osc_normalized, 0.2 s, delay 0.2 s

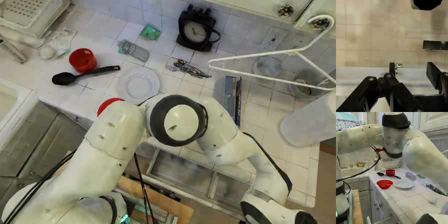R 137 -532 -39, -24 -3 -97, -7 100 -2, 50. Camera 166 -173 811, 35 15 -93, 40 -92 0

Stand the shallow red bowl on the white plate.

[0.219, 0.227, 0.165, -0.039, -0.091, 0.009, -0.15]
